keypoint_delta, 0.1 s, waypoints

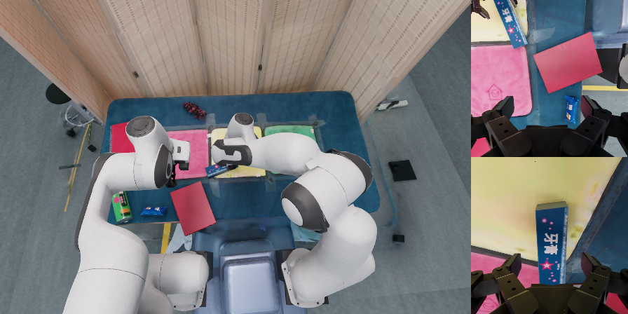R -51 1031 429, -24 97 -10, 38 0 -93, 76. L -225 805 292, 1 100 1, 3 1 -100, 85. Camera 1120, 0 92 40, 100 0 0

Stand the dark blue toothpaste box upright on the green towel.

R499543500499499506502500498
